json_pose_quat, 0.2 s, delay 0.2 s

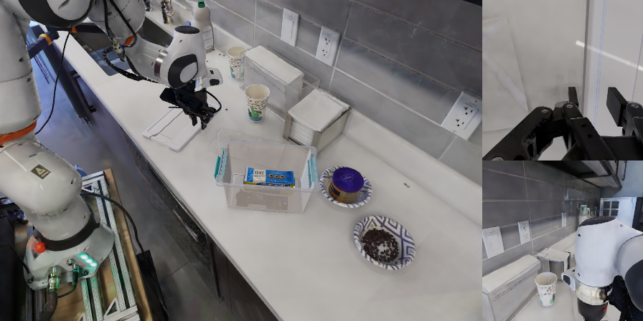R 434 275 26, -1 0 -100, -56 83 0, 36. Camera 213 -518 758, 29 59 -75, 90 -44 0
{"arm": {"position": [0.434, 0.275, 0.026], "rotation": [0.004, 0.294, -0.956, 0.000], "gripper": 0.036}}

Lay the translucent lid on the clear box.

{"arm": {"position": [0.435, 0.276, 0.021], "rotation": [0.001, 0.293, -0.956, -0.001], "gripper": 0.033}}
